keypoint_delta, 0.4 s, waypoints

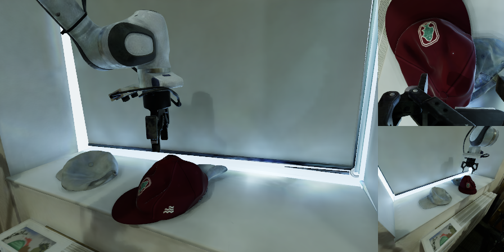R -93 177 570, -2 100 7, 13 -7 99, 88. Camera 338, -1 21 98, 100 6 0

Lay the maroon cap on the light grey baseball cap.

R514558503504501500505501499
